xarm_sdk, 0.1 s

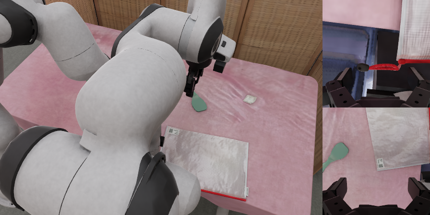R 345 -262 319, 4 1 -100, -100 3 -4, 85. L 109 -180 22, -21 -2 -98, 14 -99 -1, 77. Camera -217 -372 943, 56 22 -80, 37 -93 0
right.set_servo_cartesian([345.2, -261.9, 319.1, -177.4, 0.8, -91.7])
right.set_gripper_position(849)
left.set_servo_cartesian([108.6, -180.3, 21.7, -179.7, 12.3, 8.0])
left.set_gripper_position(768)

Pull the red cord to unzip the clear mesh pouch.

right.set_servo_cartesian([345.2, -261.8, 319.1, -177.4, 0.8, -91.7])
left.set_servo_cartesian([108.6, -181.0, 15.1, -179.8, 12.3, 7.9])
left.set_gripper_position(770)
